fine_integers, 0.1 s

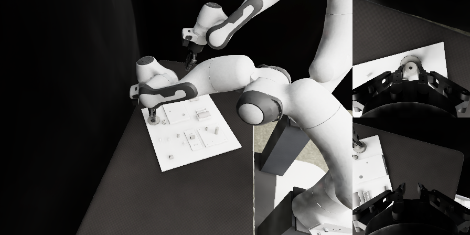R 626 -319 148, 29 10 -95, 32 -95 0, 33. L 719 -14 40, -2 0 -100, 33 -94 -1, 31. Camera 407 676 890, 18 -63 -75, -96 -27 0
62574,-31933,14822,-30136,-4968,-4767,3252,71934,-1394,3968,-30940,-5327,322,3100

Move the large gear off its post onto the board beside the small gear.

62561,-31942,14831,-30135,-4971,-4774,3223,72103,-1260,3568,-30960,-5491,233,29
